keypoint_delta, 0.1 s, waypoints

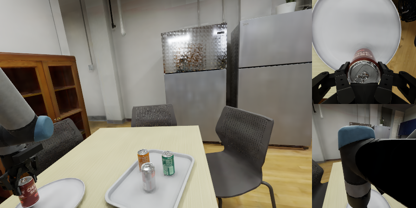R -552 396 506, 1 100 0, -14 0 -99, 54. Camera 507, -2 23 97, 99 10 0

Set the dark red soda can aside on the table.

R568485568493500459504499538
